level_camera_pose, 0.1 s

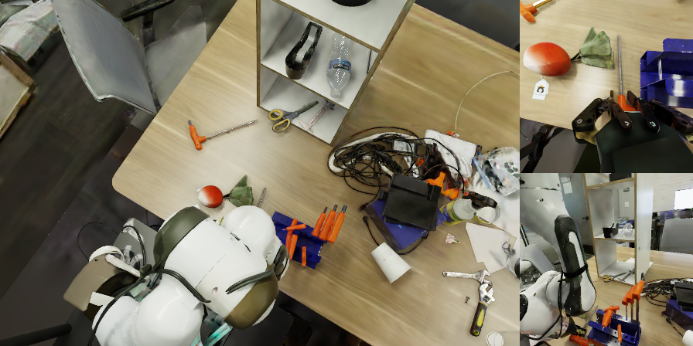R -34 1321 135, 16 86 48, 94 1 -34, 32. Camera 1345, 1 97 26, 100 -1 0
R491830284516586548594501466032

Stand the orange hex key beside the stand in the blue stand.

R492833284517585549594500467000
